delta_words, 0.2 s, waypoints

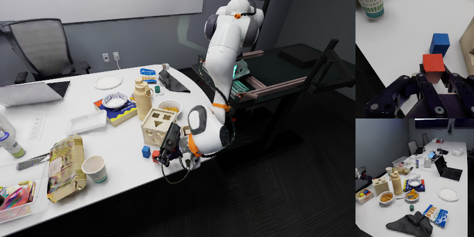R -88 669 464, -73 65 22, 28 -1 96, 29. Camera 732, 0 68 73, 100 0 0

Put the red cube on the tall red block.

R down 9 away 1 tipaway 0 close 29
